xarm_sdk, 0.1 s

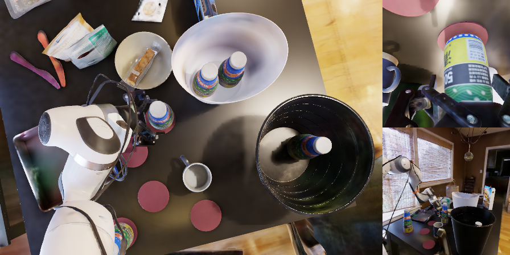R 633 25 73, 12 -67 -73, 98 17 0, 84. Camera 519 -25 1153, 8 -3 -100, -2 -100 3
arm.set_servo_cartesian([632.6, 25.2, 73.0, 180.0, 43.0, 99.9])
arm.set_gripper_position(847)

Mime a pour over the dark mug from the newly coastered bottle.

arm.set_servo_cartesian([632.8, 25.3, 72.8, 180.0, 43.0, 99.9])
arm.set_gripper_position(850)
